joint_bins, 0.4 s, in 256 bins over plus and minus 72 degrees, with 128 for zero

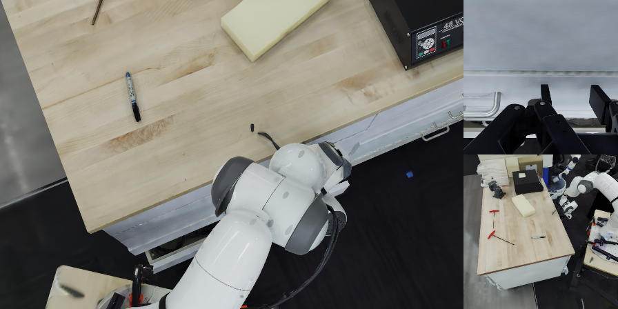R joints -19 68 -3 -102 109 144 19, 529 -147 -218, 49 36 -79, 59 -81 -1, 44. Camera 92 -89 1525, 25 6 -97, 23 -97 0

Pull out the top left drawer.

126 117 126 114 127 123 111 70
